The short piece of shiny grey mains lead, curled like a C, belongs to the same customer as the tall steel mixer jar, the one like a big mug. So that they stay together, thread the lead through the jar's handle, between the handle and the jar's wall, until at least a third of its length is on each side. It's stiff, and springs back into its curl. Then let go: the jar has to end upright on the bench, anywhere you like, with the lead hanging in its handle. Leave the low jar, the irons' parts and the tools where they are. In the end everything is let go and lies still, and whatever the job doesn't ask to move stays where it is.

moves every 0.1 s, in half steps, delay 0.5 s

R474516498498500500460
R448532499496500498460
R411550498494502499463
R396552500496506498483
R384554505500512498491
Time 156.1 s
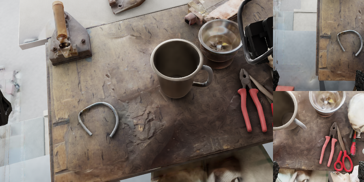C560 R554602329487587548597500525094 L415601302488586549597500525094

R378556510500518498500
R373562518498520498500
R371568520496522498500
R371572520496522498500
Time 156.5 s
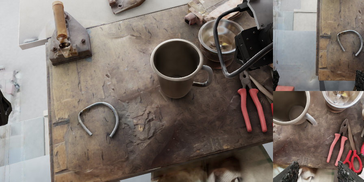C560 R543610327485590541595501532043 L415601302488586549597500525094

R371572516498522498500
R371574516498520500500
R369572517500518502500
R365570519500516504500
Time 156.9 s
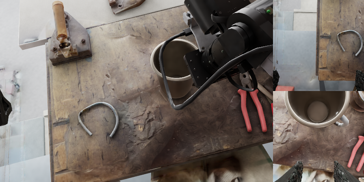C560 R521620325487593535594500534039 L415601302488586549597500525094

R359572519503514506500
R367576519502512504500
R377580516500512504500
R397568516502510504500
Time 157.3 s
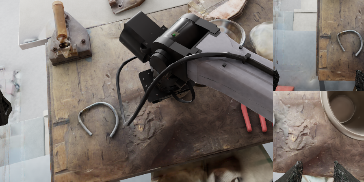C560 R500636324493596528595498532039 L415601302488586549597500525094

R413556514502510504500
R443528511504508504500
R467506511504508504500
R485494509504506504500
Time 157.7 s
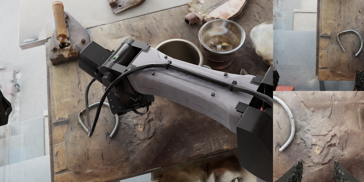C560 R479651324495597524596498530039 L415601302488586549597500525094

R489490511504504504500
R491492509504504502500
R493492509
R493494507
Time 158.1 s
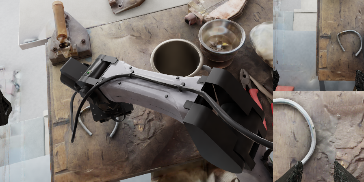C560 R468661324495597523596498528039 L415601302488586549597500525094

R498500504
R502506502
R504508500
R504504498
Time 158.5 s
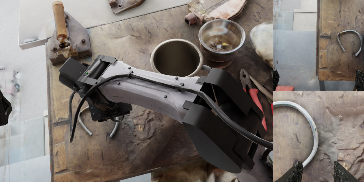C560 R467661325494597524596499526039 L415601302488586549597500525094

hold
R502498498
hold
hold
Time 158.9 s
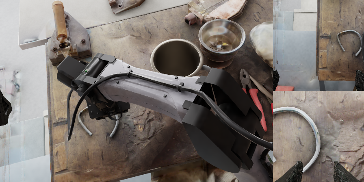C560 R466660326494597525597500525039 L415601302488586549597500525094

hold
R500520504
R499544508500502502500
R499568510
R501592510
R503590510
R503574512
R499550512
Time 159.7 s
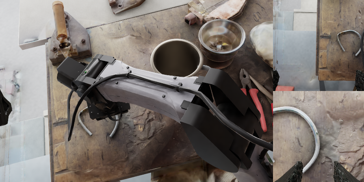C560 R466661326494597526597499525039 L415601302488586549597500525094

R499538510
R503536508500500502494
R508540503498500498494
R512536503498500496488
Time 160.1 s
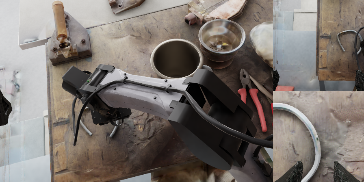C560 R465671326495597525597498525039 L415601302488586549597500525094

R514532501498500496491
R514526501498500498495
R512524501
R514522501
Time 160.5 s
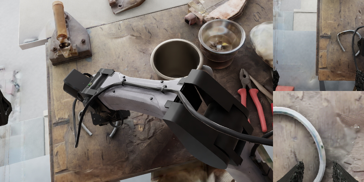C560 R464674328493596526597500525035 L415601302488586549597500525094

R512520501
R512516501
R506510503
R506508503
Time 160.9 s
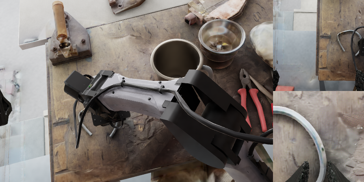C560 R464675328493596526597500525025 L415601302488586549597500525094

R506508503
R506508503
R506508501
R506508501
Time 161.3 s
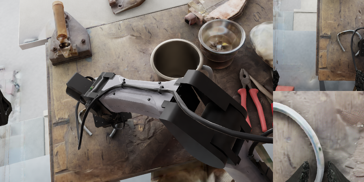C560 R465677327494596526597499525025 L415601302488586549597500525094

R506508499
R506508499
R506508499
R506506499
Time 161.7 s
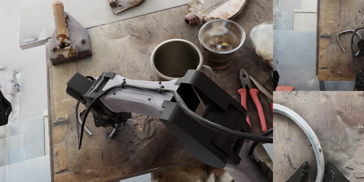C560 R464677328494596526597500525025 L415601302488586549597500525094

R508508499
R508506499
R508508499498500498494
R508506499498500498494
R506506497498500496488
R506508495498500496490
R505508493498500496492
R505506491498500496494
R505506493498500496495
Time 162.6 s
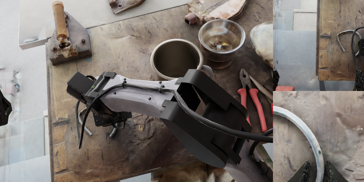C560 R464677328493596527597500525021 L415601302488586549597500525094

R505508491498500496495
R507508491498500496495
R505506491498500496504
R509486491
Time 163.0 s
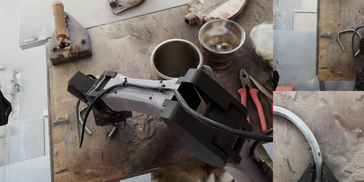C560 R464677329493596527597501524010 L415601302488586549597500525094

R511466491
R525442486500500498500
R542418480502502500500
R579402466506506503500
R601388462513508509500
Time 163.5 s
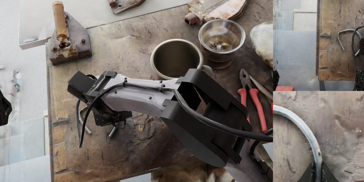C560 R464677329493596527597501524009 L415601302488586549597500525094

R611386463521510514500
R606390472528512519500
R608402476530516521500
R609410480532518523500
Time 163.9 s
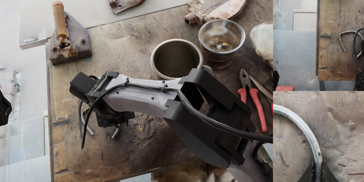C560 R469676326495597525597498524009 L415601302488586549597500525094

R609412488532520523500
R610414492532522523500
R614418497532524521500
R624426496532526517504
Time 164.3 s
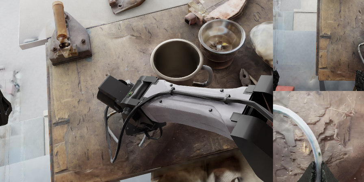C560 R491666316498596528598496521009 L415601302488586549597500525094

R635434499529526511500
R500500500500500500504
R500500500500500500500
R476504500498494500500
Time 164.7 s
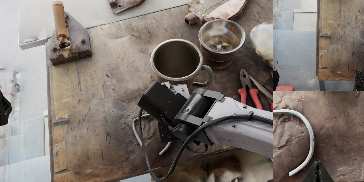C560 R511658311494592539599502512003 L415601302488586549597500525094

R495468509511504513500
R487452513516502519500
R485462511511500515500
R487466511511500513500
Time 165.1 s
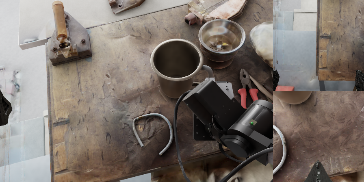C560 R526655310496589546600504501000 L415601302488586549597500525094

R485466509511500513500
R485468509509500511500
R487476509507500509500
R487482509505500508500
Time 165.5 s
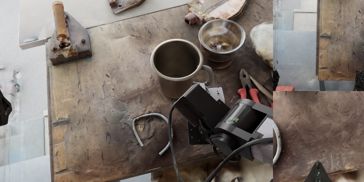C560 R526658309498590543600501502000 L415601302488586549597500525094

R487484507505500506500
R489484507505500506500
R492490505
R496496502
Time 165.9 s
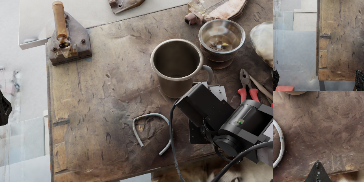C560 R526656309496589545600504502000 L415601302488586549597500525094

hold
hold
hold
R478508498492504497538
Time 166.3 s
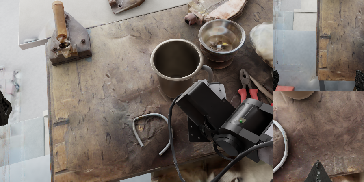C560 R525654310494588547600506502000 L415601302488586549597500525094

R453514496484508496538
R429526493471514491523
R422540485465518487500
R434544478462520486500
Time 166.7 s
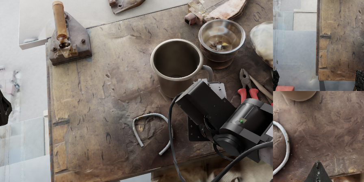C560 R525654311493588547600507502000 L415601302488586549597500525094

R447546471462520486500
R481536470471516487500
R505528469477510488500
R523522470483506488500
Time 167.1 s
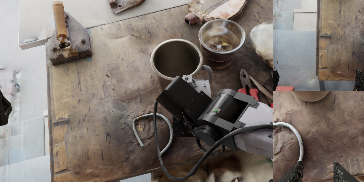C560 R515654312495590542600507499038 L415601302488586549597500525094

R524520474485502487500
R522518476487500487500
R520518478489500487500
R518516482489500489500
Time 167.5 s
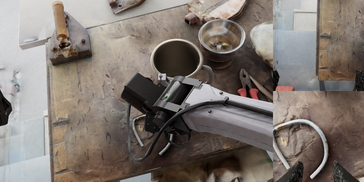C560 R502657313498595532599505490038 L415601302488586549597500525094

R513514487493500493500
R507508491496500496500
R504504496
R504504498
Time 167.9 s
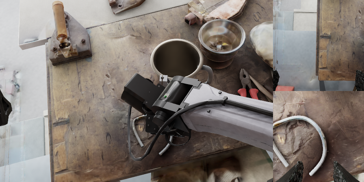C560 R503658311500596530599504488038 L415601302488586549597500525094

hold
hold
hold
hold
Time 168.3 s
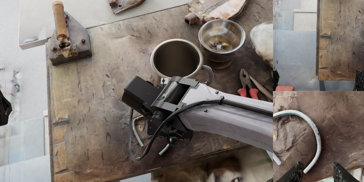C560 R505659310503596526599500488038 L415601302488586549597500525094

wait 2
R504530502
R507558505500498498500
R505578510
R496582516
R486562523507498505500
R484546526507498507500
R484530526507498509500
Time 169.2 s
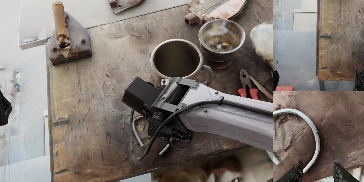C560 R506661309504597525599499488038 L415601302488587549597500525094

R490524523507498507500
R494520519505498506494
R495520515504498504494
R495516513504498504489
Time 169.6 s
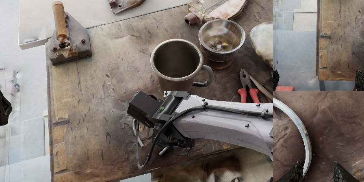C560 R508673308508597523599495488038 L415601302488587549597500525094

R497510510504498502492
R501510510502498502495
R505510508
R505510508
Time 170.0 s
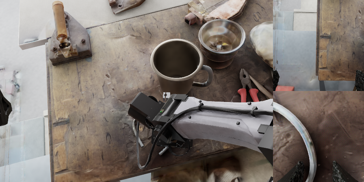C560 R507677309506597524599497487034 L415601302488587549597500525094

R505510508
R505510508
R505510506
R505510506
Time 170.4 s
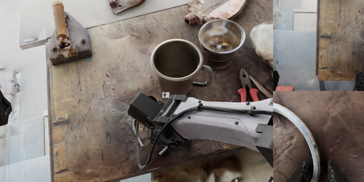C560 R506677310504597525599499488025 L415601302488587549597500525094

R505510508
R505510508
R505510506
R505510506
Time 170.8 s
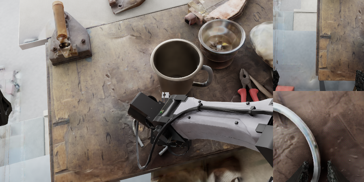C560 R506677310504597525599499489024 L415601302488587549597500526094

R505510506
R505510508
R505510506
R505510506
R505510508
R505510508
R505510506502502500494
R505510506502502500494
R507510505502502498488
R509510505502502498490
R511510505500502496492
R510510503500502496494
R510510501500502496495
R510510501500502496495
